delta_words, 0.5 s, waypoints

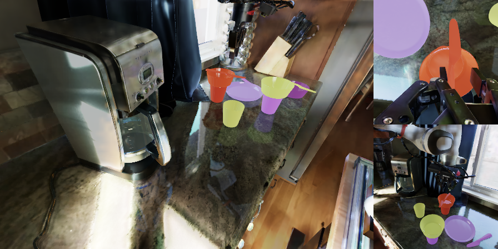R 187 213 732, -6 100 -2, -50 -5 -86, 38. Camera 428, 1 61 79, 100 -1 0

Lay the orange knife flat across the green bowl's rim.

R left 40 away 14 tipaway 1 tipright 4 open 1
